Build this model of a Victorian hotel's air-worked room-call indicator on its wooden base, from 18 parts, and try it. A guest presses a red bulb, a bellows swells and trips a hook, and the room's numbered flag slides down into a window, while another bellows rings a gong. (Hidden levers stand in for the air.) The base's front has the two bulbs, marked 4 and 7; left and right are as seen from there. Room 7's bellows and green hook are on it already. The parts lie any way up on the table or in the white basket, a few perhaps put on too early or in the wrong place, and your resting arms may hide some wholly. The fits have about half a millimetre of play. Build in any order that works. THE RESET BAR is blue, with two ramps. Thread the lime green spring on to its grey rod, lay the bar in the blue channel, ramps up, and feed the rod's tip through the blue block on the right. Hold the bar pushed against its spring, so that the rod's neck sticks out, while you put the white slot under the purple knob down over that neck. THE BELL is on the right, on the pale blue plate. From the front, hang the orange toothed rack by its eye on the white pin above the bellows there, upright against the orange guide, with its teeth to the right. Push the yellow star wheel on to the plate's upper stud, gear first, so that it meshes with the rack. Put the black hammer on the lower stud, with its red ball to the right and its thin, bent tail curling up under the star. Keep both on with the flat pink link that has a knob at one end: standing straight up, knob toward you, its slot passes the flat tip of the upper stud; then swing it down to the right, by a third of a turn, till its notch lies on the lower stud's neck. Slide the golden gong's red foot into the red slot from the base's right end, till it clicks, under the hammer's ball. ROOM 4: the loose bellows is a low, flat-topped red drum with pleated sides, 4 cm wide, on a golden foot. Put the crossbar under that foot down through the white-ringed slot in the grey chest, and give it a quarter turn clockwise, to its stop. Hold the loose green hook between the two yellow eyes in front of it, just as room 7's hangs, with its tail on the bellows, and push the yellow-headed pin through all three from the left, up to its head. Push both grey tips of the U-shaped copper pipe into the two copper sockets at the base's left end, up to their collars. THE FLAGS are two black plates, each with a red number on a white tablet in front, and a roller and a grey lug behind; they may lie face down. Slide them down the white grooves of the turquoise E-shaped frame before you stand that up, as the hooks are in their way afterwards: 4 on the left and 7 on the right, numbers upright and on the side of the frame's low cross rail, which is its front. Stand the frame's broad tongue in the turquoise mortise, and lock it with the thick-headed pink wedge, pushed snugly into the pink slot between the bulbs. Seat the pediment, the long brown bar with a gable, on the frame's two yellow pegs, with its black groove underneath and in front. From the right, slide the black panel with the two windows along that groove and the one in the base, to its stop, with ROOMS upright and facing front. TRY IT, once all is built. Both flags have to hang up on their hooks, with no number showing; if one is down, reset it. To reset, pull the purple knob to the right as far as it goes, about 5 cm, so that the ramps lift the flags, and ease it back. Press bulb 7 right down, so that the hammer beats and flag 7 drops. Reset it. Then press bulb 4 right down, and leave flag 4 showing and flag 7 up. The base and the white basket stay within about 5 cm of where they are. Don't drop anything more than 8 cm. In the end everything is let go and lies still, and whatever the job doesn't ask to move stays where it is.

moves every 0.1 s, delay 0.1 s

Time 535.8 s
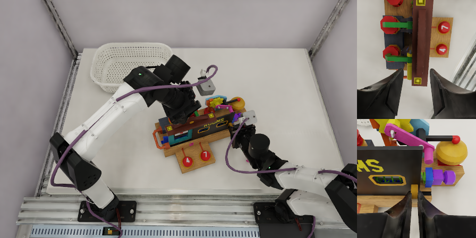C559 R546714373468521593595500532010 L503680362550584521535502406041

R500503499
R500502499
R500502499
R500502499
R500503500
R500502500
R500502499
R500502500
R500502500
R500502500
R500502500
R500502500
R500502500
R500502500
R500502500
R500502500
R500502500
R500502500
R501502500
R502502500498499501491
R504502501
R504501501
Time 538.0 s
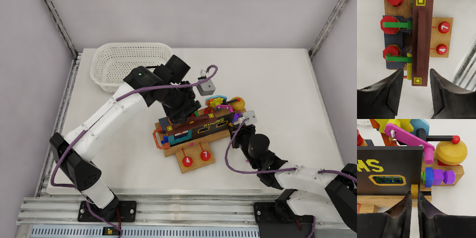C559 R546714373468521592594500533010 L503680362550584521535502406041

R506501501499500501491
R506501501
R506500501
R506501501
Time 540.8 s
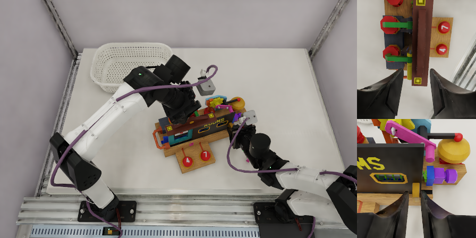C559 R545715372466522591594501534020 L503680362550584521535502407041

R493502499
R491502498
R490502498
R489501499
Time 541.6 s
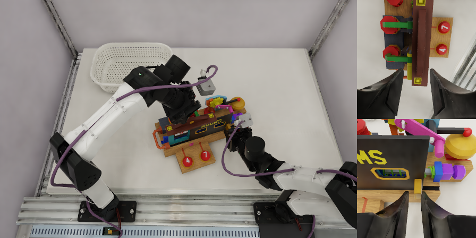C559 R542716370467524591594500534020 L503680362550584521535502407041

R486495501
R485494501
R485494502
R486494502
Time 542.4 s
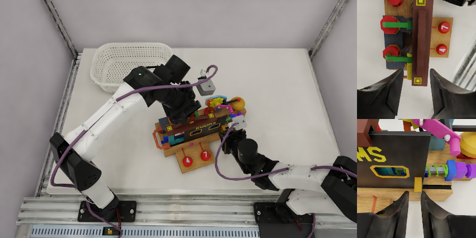C559 R537717368467525591594500534020 L503680362550584521535502407041

R485493502
R486493502
R485493501
R485493501
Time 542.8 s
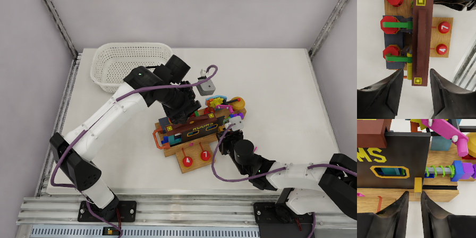C559 R535717367467525591594500534020 L503680362550584521535502407041

R485494501
R485494501
R485495500
R485494500
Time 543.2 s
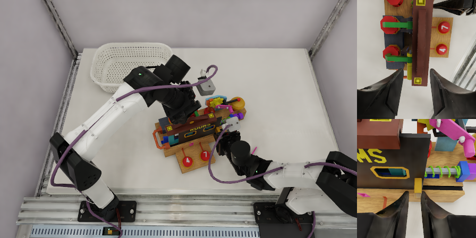C559 R532716367467525591594500534020 L503680362550584521535502407041

R485494501
R485494501
R485494501
R485495500
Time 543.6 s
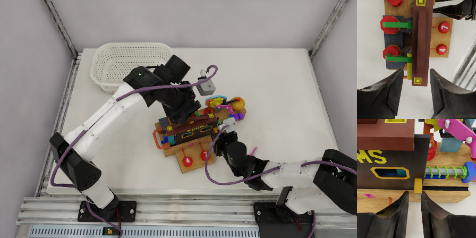C559 R530716366467524591594500534020 L503680362550584521535502407041

R485495499
R485495500
R485495499
R485495500
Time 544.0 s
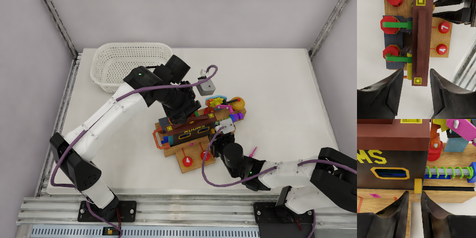C559 R527716365467524591594500534020 L503680362550584521535502407041

R485496499
R488496500
R490496501
R492496502
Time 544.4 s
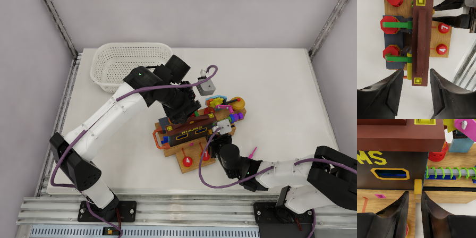C559 R525716364467524591594500534020 L503680362550584521535502407041

R492496502
R492496502
R492496502
R494496502
R494497500
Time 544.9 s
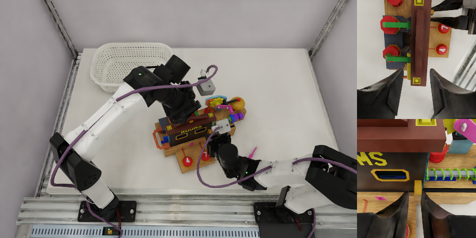C559 R525716365469524592595499532020 L503680362550584521535502407041

R495498499
R495499498
R495499498
R496499499
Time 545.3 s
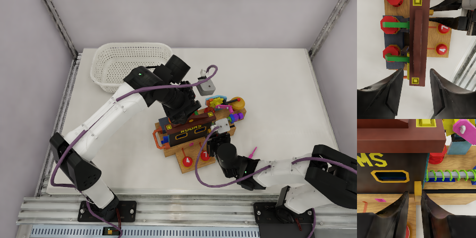C559 R525715366470524592595499531020 L503680362550584521535502407041

R496499499
R496499499
R496499499
R497499499
R500500500500500500500
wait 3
R500500500500500500520
R500500500500500500520
R502501501500501500514
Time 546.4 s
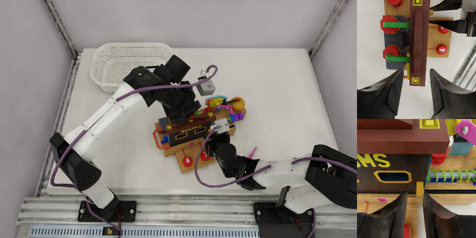C559 R523714365467523591594500534039 L503680362550584521535502407041

R508503502500503499500
R508503502500503499500
R508504502500503499500
R508504502500503499500
R507503501
R506504501
R509504497500503498500
R512505494499503497500
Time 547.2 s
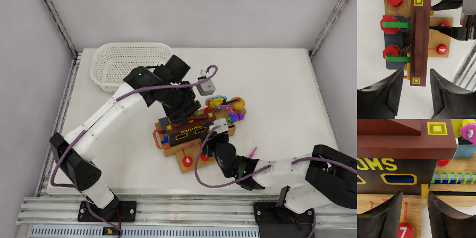C559 R523714365467523592594500534039 L503680362550584521535502407041

R516505486498504496500
R519505480498504495500
R523504469497504495500
R528507463496506493500
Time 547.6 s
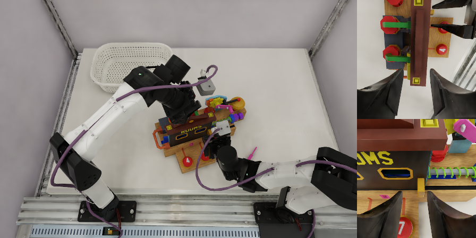C559 R525713361469523592595501532039 L503680362550584521535502407041

R534514455489509494500
R539520450484511494500
R549528470478522495500
R556529492475532497500
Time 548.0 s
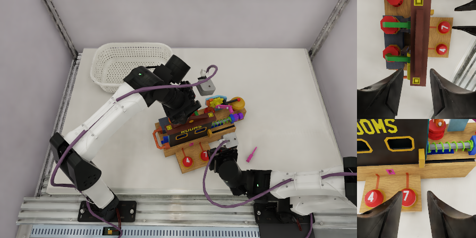C559 R530715346471534590596506528039 L503680362550584521535502407041

R564530506476543497500
R571532504478547496500
R571528494483547495500
R570520488488547494500
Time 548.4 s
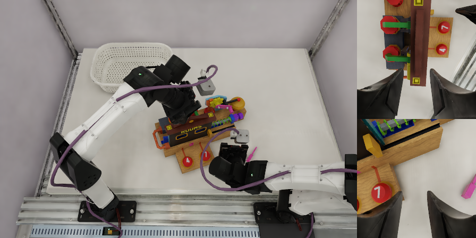C559 R544724349508553584598509485039 L503680362550584521535502407041

R562510487495542493500
R555503489500537492500
R545500492502527491500
R538499497503519490500
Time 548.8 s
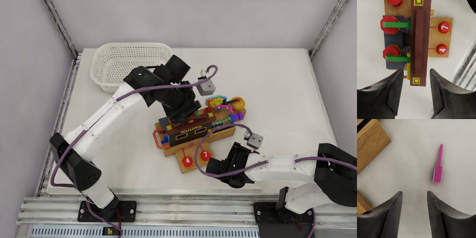C559 R557729347539557573586506450039 L503680362550584521535502407041

R528496499502511491500
R521493500502506492500
R516490499501502492500
R515490499500501491500
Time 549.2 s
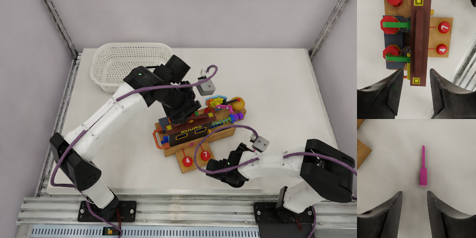C559 R560731347545556569581507442039 L503680362550584521535502407041

R515490499500500491500
R515490499500500490500
R513490500500500491500
R511492500500500492500
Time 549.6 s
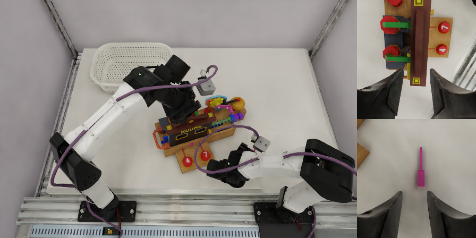C559 R561729347547554569581505441039 L503680362550584521535502407041

R508494499499500494500
R506497498499499496500
R504499498
hold
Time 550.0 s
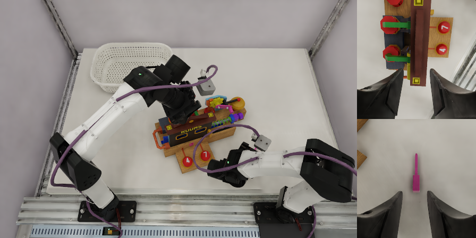C559 R563728347550552569581500441039 L503680362550584521535502407041

hold
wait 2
R499508506501499501500
R499516512502499503500
R503520514502500502500
